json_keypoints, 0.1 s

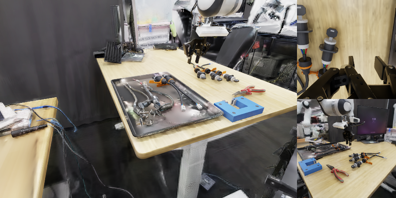R 672 -179 105, 13 -1 -99, 44 90 5, 40. Camera 206 534 346, 66 -58 -48, -67 -74 -3
{"arm": {"points": [656.6, -177.6, 224.2, 659.3, -205.9, 103.8, 685.7, -152.0, 106.7]}}

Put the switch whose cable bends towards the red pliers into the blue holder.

{"arm": {"points": [637.8, -209.9, 224.7, 636.5, -232.0, 103.0, 662.4, -178.2, 107.7]}}
